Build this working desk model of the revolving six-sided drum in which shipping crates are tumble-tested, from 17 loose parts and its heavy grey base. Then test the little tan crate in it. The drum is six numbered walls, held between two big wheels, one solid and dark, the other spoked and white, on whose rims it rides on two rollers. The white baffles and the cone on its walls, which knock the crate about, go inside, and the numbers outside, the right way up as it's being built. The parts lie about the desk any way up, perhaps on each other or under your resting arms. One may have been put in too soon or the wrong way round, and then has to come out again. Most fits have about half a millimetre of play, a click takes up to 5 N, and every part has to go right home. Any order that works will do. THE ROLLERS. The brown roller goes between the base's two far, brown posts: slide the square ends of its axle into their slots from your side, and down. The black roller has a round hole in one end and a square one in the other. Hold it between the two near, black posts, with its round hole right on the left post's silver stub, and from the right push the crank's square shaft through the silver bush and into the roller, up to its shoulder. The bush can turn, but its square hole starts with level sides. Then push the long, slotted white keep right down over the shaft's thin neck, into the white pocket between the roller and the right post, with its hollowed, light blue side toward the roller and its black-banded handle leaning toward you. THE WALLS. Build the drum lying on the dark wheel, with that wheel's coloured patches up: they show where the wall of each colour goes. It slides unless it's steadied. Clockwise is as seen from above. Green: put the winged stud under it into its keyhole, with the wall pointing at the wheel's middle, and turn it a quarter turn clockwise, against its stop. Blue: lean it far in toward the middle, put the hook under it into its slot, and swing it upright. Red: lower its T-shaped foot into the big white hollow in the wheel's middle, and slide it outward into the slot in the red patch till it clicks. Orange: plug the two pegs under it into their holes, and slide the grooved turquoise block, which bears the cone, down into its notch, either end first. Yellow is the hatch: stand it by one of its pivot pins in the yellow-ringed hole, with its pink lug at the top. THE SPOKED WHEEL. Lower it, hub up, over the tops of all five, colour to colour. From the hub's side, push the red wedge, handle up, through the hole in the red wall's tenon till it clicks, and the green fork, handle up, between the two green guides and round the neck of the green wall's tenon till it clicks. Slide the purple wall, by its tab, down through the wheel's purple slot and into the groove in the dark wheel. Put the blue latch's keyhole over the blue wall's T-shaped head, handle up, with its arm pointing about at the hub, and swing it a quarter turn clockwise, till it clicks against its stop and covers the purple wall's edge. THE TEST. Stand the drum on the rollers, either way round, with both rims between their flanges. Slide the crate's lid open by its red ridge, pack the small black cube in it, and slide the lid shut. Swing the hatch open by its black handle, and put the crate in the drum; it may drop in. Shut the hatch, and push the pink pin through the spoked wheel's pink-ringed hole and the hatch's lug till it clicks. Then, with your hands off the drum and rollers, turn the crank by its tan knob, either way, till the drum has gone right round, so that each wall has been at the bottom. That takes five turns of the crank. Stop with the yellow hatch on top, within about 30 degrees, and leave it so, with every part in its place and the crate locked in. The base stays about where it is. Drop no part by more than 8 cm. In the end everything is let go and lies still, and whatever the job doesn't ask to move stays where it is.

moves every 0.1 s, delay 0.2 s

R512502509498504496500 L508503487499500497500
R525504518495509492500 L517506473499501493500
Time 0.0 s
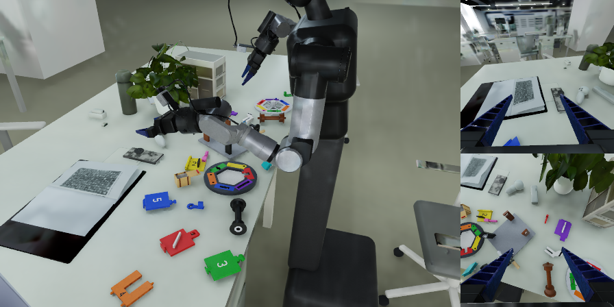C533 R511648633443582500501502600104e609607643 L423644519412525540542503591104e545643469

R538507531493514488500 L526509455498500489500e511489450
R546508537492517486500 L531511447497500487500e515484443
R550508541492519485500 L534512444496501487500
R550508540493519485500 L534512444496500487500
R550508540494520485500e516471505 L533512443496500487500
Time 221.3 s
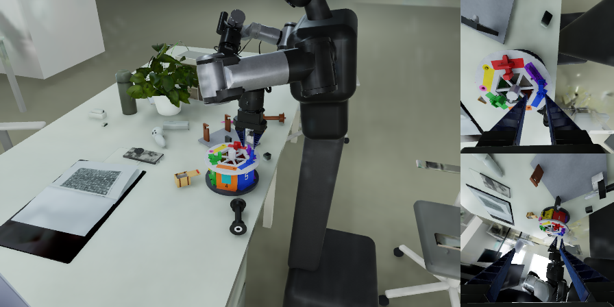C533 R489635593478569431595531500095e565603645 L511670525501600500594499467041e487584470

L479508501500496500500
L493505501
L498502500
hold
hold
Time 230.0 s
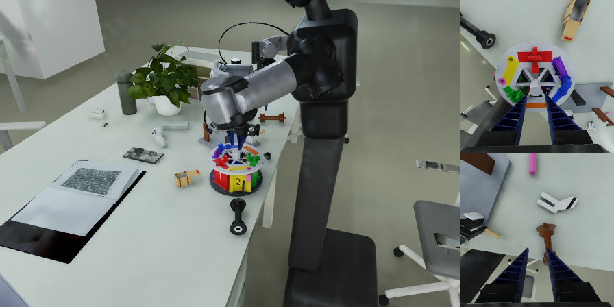C533 R546690642497600496507504600038e602595650 L503672524500600500437500577041e493596458

R507506504502496500500
R504503500
R501500499
hold
R501504499507500499500
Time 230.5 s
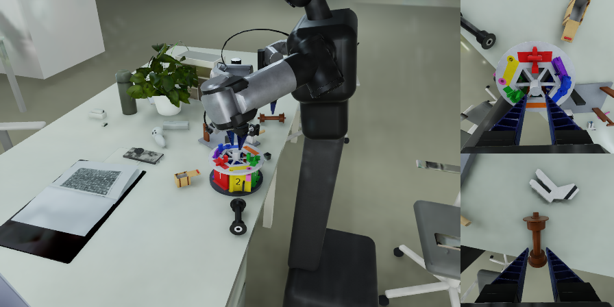C533 R551694645499600500499500600038e604595650 L503672524500600500437500577041e493596458

R500508499513500499500
R500510493513498500500
R501510495513498500500
R501511494514499499500
R500511494514499499500
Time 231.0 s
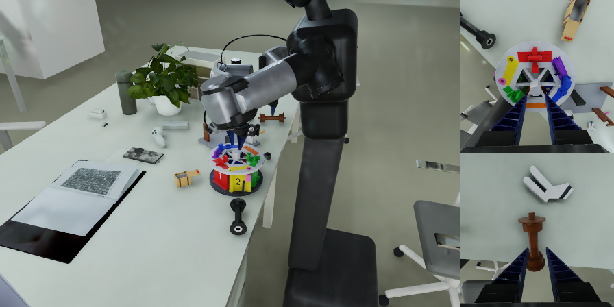C533 R551697646500598521499479598038e603601648 L503672524500600500437500577041e493596458

R500511495509499500500
R501511499505499500500
R501510502504500499500
R501510501503500499500
R500507501
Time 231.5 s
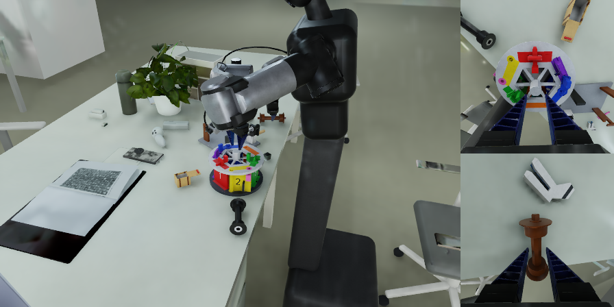C533 R551703645500593537498463593038e600611643 L503672524500600500437500577041e493596458

R501503500501500500469
R500501500501500500469
R500501499500500500482
R500501498500500500488
R500501499500500500488
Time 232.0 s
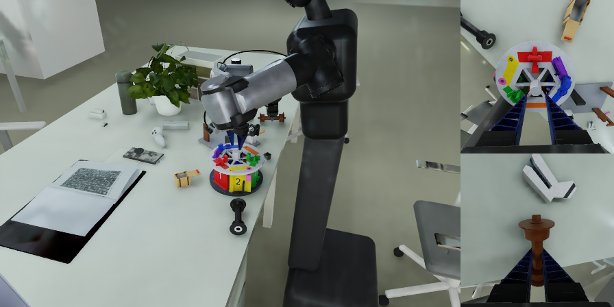C533 R551704646500592539498461592020e599612643 L503672524500600500437500577041e493596458

R500501499500500500488
R500494499
R500488499
R500484501
R499484502
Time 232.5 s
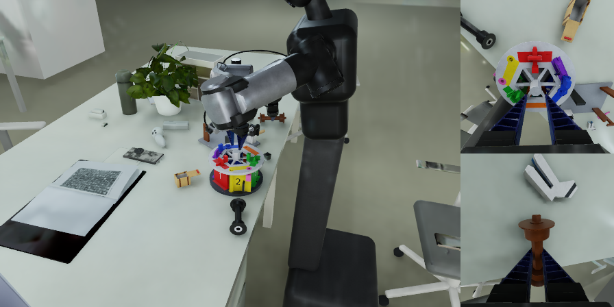C533 R551702645500592538498462592020e599612643 L503672524500600500437500577041e493596458

R500484501
R499489502
R499495502
R500498502
R500498502
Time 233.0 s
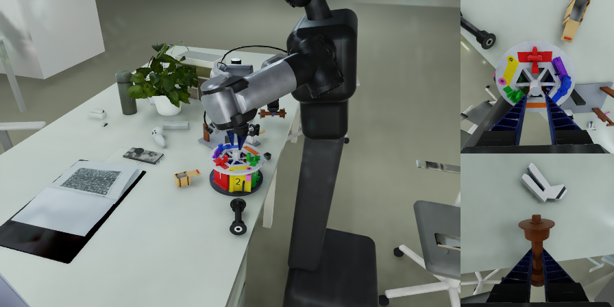C533 R551697645500592538498462592020e599609644 L503672524500600500437500577041e493596458

R500499502
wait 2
R493493495500507505490
R486487490501514510490
R476481482501520515490
R473477478500524518490
R469474476500525520490e487514493
R470474477500526520490e483514493
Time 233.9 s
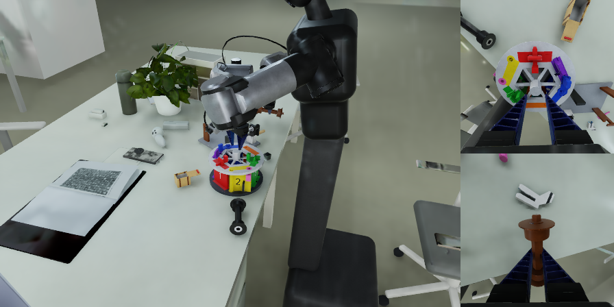C533 R544690639494591541532463587020e597613642 L503672524500600500437500577041e493596458

R469474476499524520490
R470474476497524520490
R469475477497524521490
R470475479498523520490e449465521
R471483477497522520490e454474510
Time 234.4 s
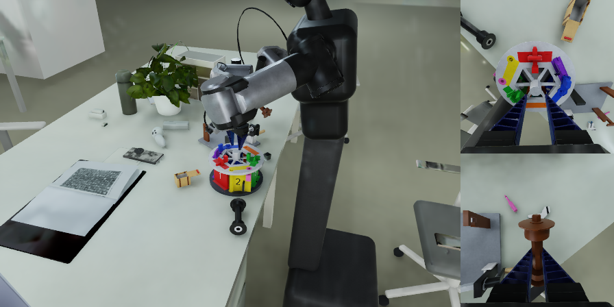C533 R529677628482588545580487559020e586615641 L503672524500600500437500577041e493596458

R470487479497522521490
R472493477495522521490
R471495477494521521490
R472499477493521521490
R472500478493522521490e464494487
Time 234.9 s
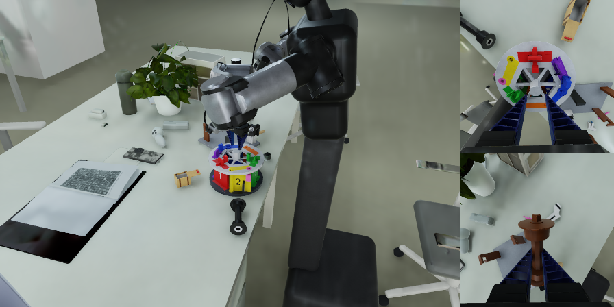C533 R515670617469582548595525518020e566607643 L503672524500600500437500577041e493596458

R473506478492522520490e470502483
R471510478492520521490
R474516478491521521490
R476519478490521521490e492526474
R477528480490519519490
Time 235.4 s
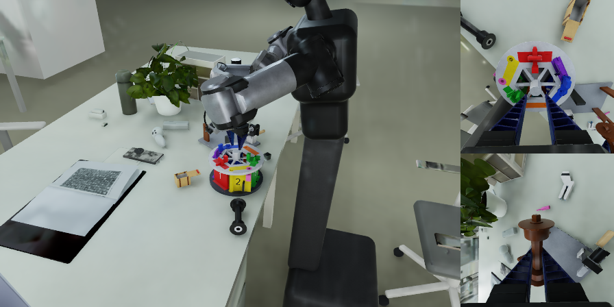C533 R500673605457575550576560474020e555612634 L503672524500600500437500577041e493596458

R478538481491517518490
R488534489495511511490
R497526495498504504490
R499512499
R501505498
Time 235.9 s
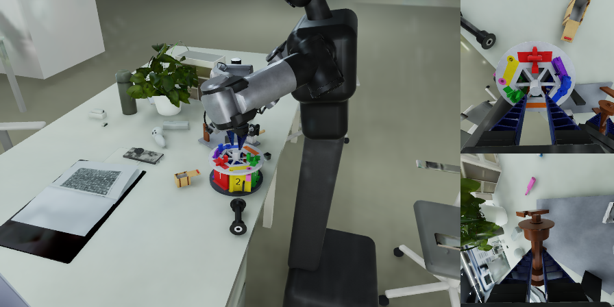C533 R491687598451570552548571450020e554623623 L503672524500600500437500577041e493596458

hold
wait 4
R498501502499500499490
R496502504
R495502507
R495501506
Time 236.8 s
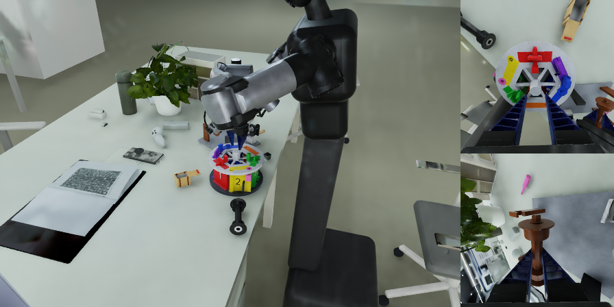C533 R491689598451571551549570449020e555623623 L503672524500600500437500577041e493596458

R495500506
R495498506
R496498505
R496499504
R496499504
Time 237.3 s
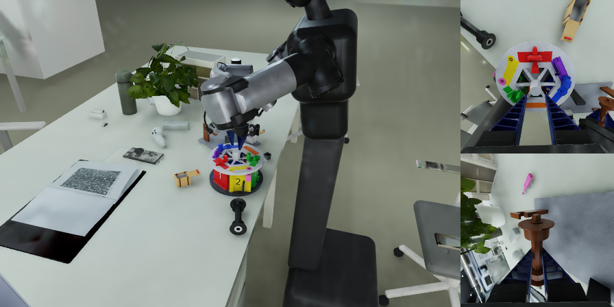C533 R489689600451571551549570449020e555623623 L503672524500600500437500577041e493596458

R497499504
R497499504
R497499505
R496499505
R496499504
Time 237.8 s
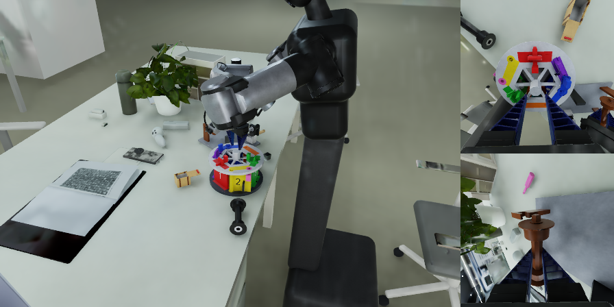C533 R488689601451571551549570449020e555622624 L503672524500600500437500577041e493596458

R496499504
R496498505
R496498505
R497499504
R498499503
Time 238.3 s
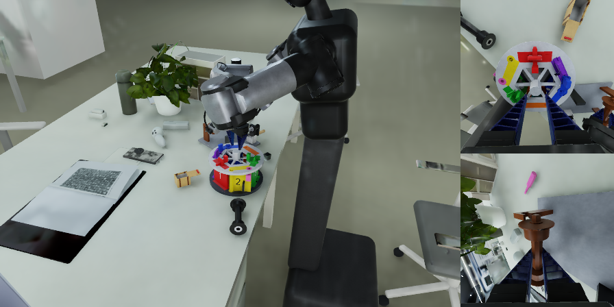C533 R486689603451571551549570449020e554621625 L503672524500600500437500577041e493596458

R499499502
R499499502
R499499502
R499499502
hold
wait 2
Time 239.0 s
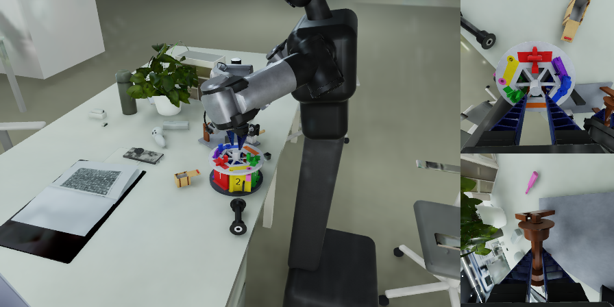C533 R486689603452571551549571449020e554621625 L503672524500600500437500577041e493596458

hold
R499499501500499500508
R498499502
R498499502
R498499501
R497499502
R496499503
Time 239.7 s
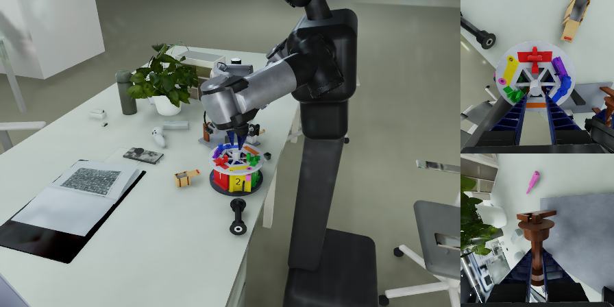C533 R486689604451571551550570449020e554620626 L503672524500600500437500577041e493596458

R496499503
R496499504
R498500503
R497500504
R498499503
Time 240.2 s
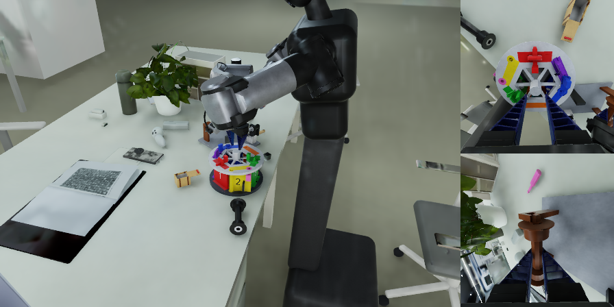C533 R484689605451571551550570449020e554620626 L503672524500600500437500577041e493596458

R499499502
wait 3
R498500502
R497500504
R496500505
R497500504
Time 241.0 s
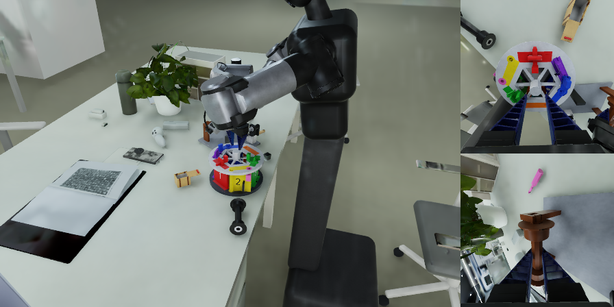C533 R483689606451571551550570449020e554619627 L503672524500600500437500577041e493596458

R497500504
R497500503
R497500503
R498502502
R499503501
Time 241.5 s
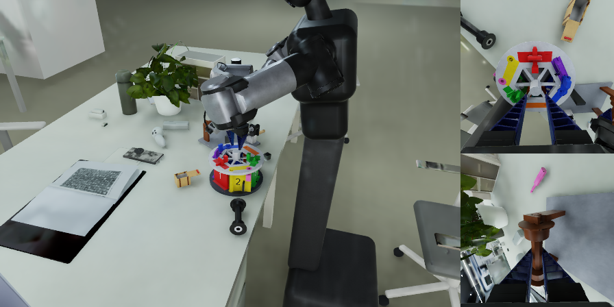C533 R482689608451571551550570449020e554619627 L503672524500600500437500577041e493596458

R500504500
R501504500
R501505501
R501505500
R501505500
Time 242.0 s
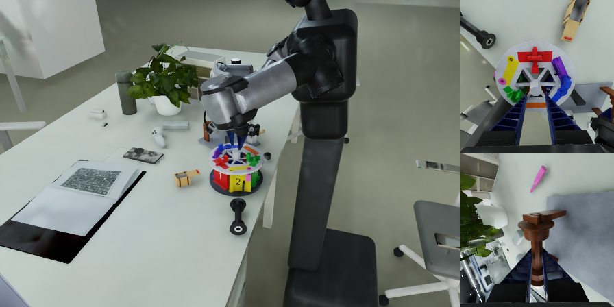C533 R481690608451571551550570449020e554619627 L503672524500600500437500577041e493596458

R501505500
R501504500
R501503500
R501502500
R502502500
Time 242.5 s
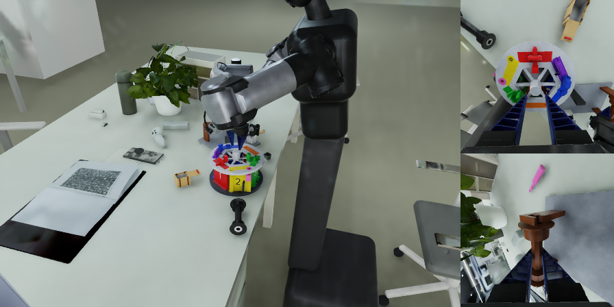C533 R481691608451571551549571449020e554620626 L503672524500600500437500577041e493596458

R502502500
R501502500
R501502500
R502502500
R502502500
R501502500
R501502500
R501502500
R501502500
R501502500500500500514
R502502500500500500514
R502501499500500500509
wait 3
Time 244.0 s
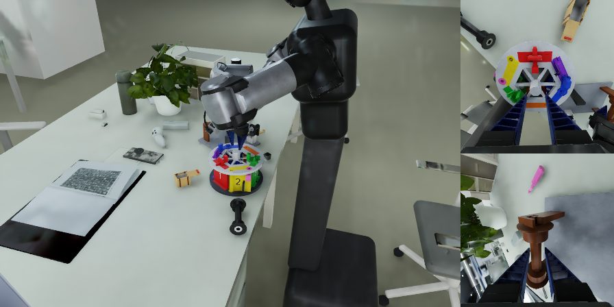C533 R482692608451571551549571449033e554619627 L503672524500600500437500577041e493596458

R506492493
R511484488
R514481487501492498500
R514481491502485495500
R517481497505477492500
R517481498506471491500
R519483499507468492500e522467534
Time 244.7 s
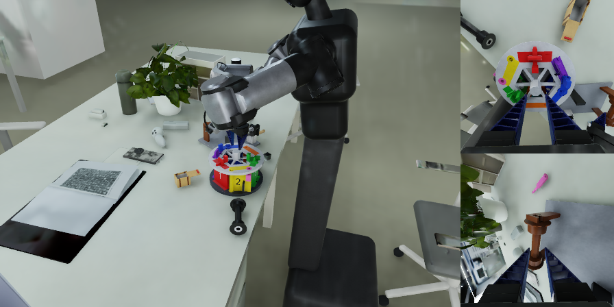C533 R489683604446572544563569464033e557614633 L503672524500600500437500577041e493596458

R518483498507468493500e525466531
R520489498507469494500
R520493499508468495500
R520497500510468497500
R519498500510469499500
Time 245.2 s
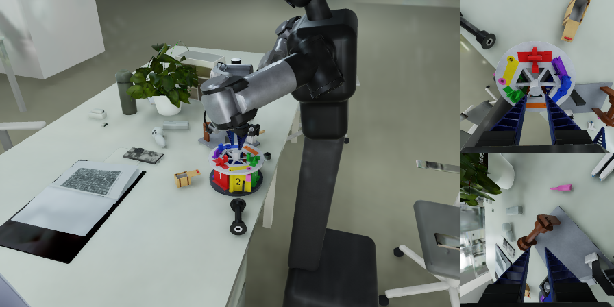C533 R499677603437575519578561516033e568597648 L503672524500600500437500577041e493596458

R521500500510469500500
R520500501510469501500e530475509
R521501501511469502500e530478506
R520500501511470504500
R520501503511470506500
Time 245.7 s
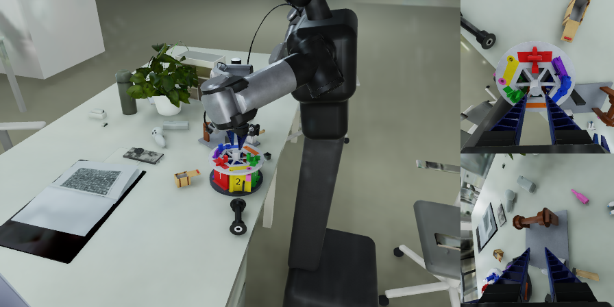C533 R508676602431572494551554567033e581582654 L503672524500600500437500577041e493596458

R521502503511470507500
R522503504512471508500
R522502503512472509500
R520502504512473511500
R519502505512473513500
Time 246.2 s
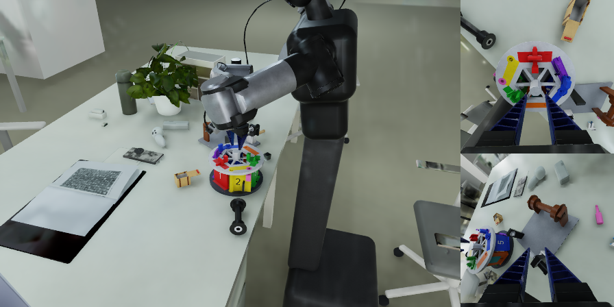C533 R519676601431565469498541591033e592575655 L503672524500600500437500577041e493596458

R517504505511476513500e514500498
R517505504510479511500e509501499
R521508503511475514500
R523515504512472518500
R525523502513469520500
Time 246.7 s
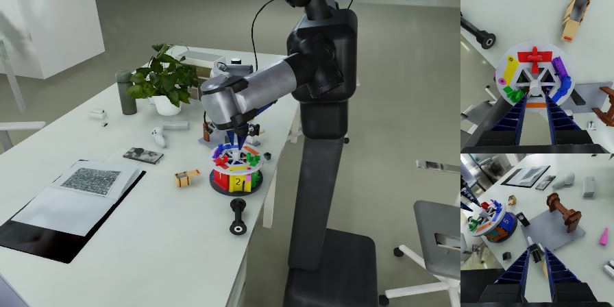C533 R525676602432557453458522588033e596576654 L503672524500600500437500577041e493596458

R520526502509479514500
R509523505504491506500
R502512503502497502500
R500505503
R499500501
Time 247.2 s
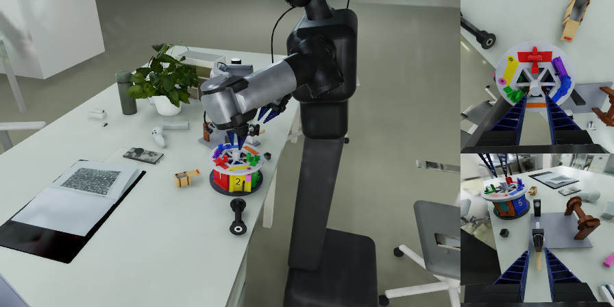C533 R533685602438550440431501572033e595583654 L503672524500600500437500577041e493596458

hold
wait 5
R497502499
R495503497
R494503495
R494503496
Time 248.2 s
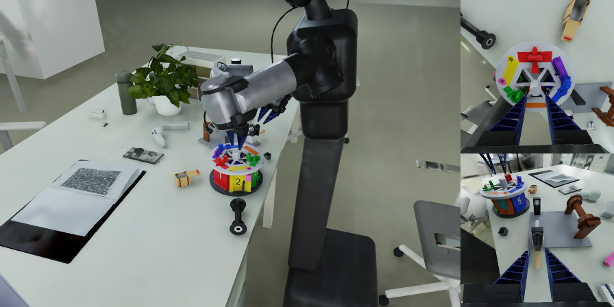C533 R532686601438551440431501572033e594584654 L503672524500600500437500577041e493596458

R494503496500500501500
R494502497
R495503498
R496503498
R497502499
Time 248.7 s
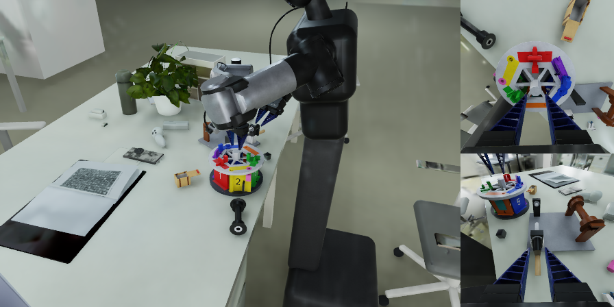C533 R529687600438550440431500572033e594586654 L503672524500600500437500577041e493596458

R497501499
R496502498
R496502497
R496502498
R496502498
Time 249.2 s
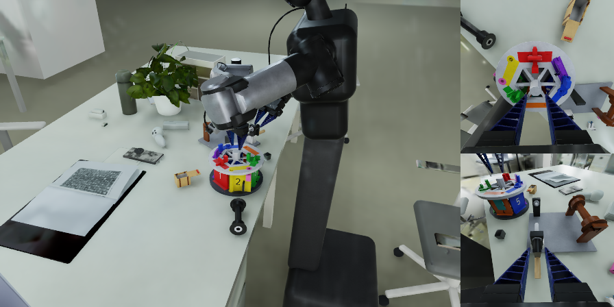C533 R528688599438550440431500572033e593587654 L503672524500600500437500577041e493596458

R496502498
R496502498
R496502498
R496502498
R497502498
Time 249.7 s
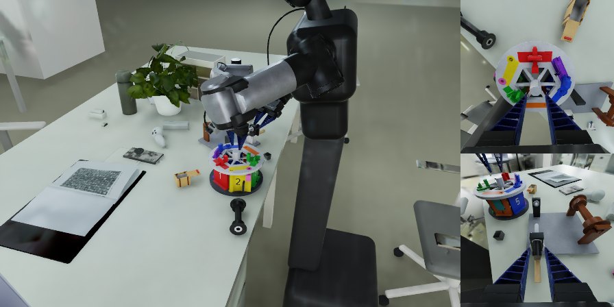C533 R527689598438550440431500572033e592589653 L503672524500600500437500577041e493596458

R498501499500500501472
R498500500500500501472
R499501500500500500485
R499500500500500500489
R499500500500500500489
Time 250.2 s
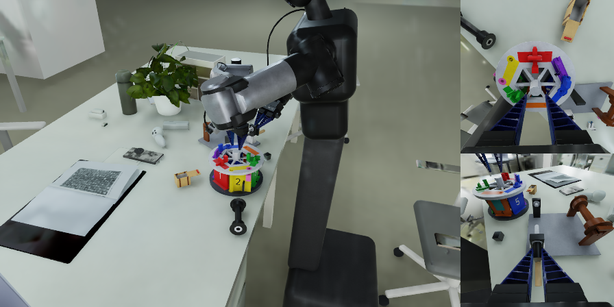C533 R526690597437550440431500572018e592589653 L503672524500600500437500577041e493596458

R499500501500500501489
hold
hold
hold
hold
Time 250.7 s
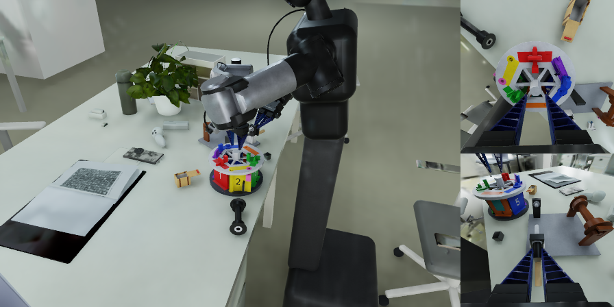C533 R526690597437549440431500572018e592590653 L503672524500600500437500577041e493596458

R500501501
R501501502
R502501503
R502501503
R503501504
R504501505
R505501506
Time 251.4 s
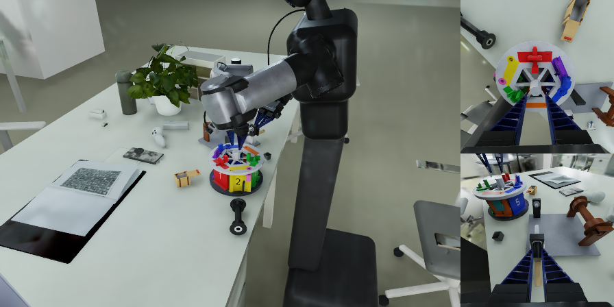C533 R527690597437549440431499572018e592590653 L503672524500600500437500577041e493596458

R504501506
R503501504
R502501503
R502501503
R502501503
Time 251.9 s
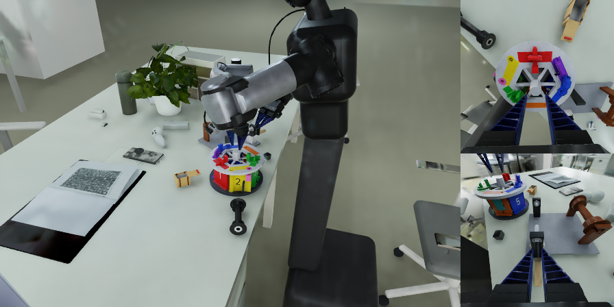C533 R528690598437549440431500572018e593589653 L503672524500600500437500577041e493596458

R502501503
R501501502
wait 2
R502500503
R504500505
R505500506
R504500505
R503500504
R503500503
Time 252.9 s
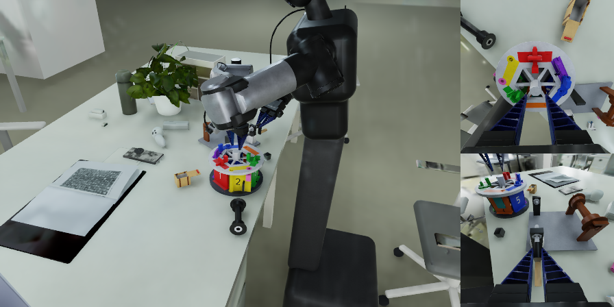C533 R530690600437549440431499572018e593589653 L503672524500600500437500577041e493596458

R502500503
R502500502
R502500503
R502500503
R502500503
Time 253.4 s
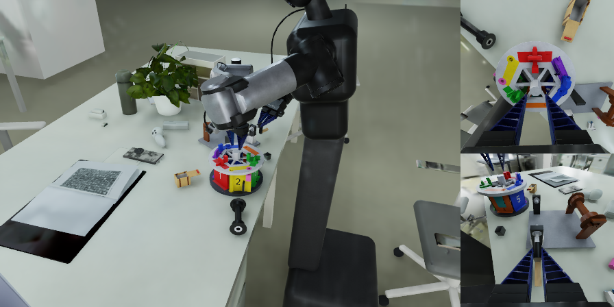C533 R531690601437549440431499572018e594588653 L503672524500600500437500577041e493596458

R502500503
R502500503
R502500503
R503500503
R503500503
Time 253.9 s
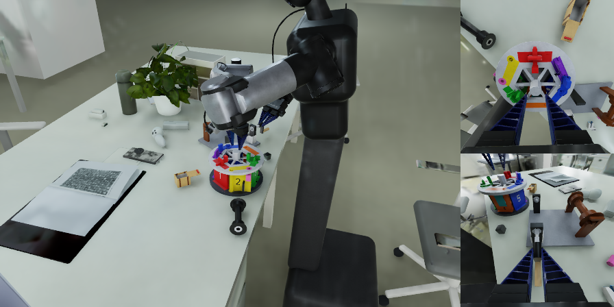C533 R532690603437549440431499572018e594588653 L503672524500600500437500577041e493596458

R501499502
hold
hold
hold
hold
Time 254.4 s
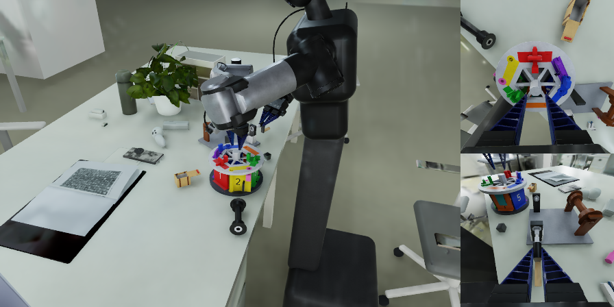C533 R533690604437549440431499572018e594587654 L503672524500600500437500577041e495594454

L500491489501496500500
L501482477503491500500
L501490461505485500500
L503501450506480499500
L504512443506478497500
L504518444506479497500
L504523443505479497500
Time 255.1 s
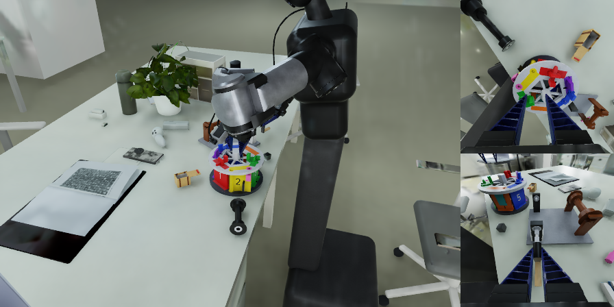C533 R533690604437549440431499572018e594587654 L503669504500600509417495556041e506583435

L505525444505479496500
L505531445505479495500
L504535446504480495500
L504538447504481495500
L502539448504481495500
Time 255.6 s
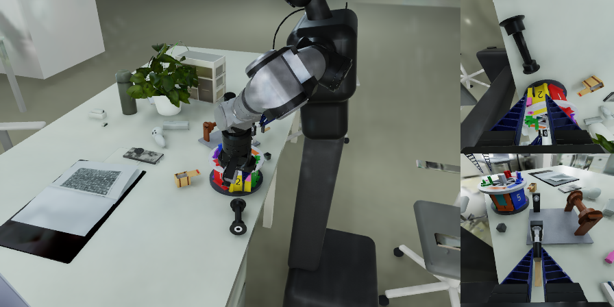C533 R533690604437549440431499572018e594587654 L504683478501598521403496522041e523568420

L502528460502486497500
L501518475500491498500
L501508490501496499500
L501503496
hold
